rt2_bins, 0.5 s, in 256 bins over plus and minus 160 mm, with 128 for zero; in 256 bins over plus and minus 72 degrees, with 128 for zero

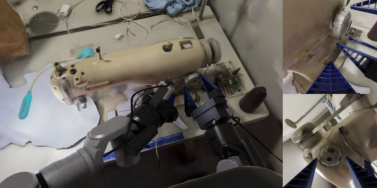R 468 -249 128, 100 0 0, 0 57 -82, 71. L 469 -189 69, 52 -75 -41, -82 -57 0, 0. Camera 134 20 824, 44 -12 -89, -27 -96 0

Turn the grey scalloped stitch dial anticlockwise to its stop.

0 130 128 128 128 128 128 82 128 128 127 128 128 128 255
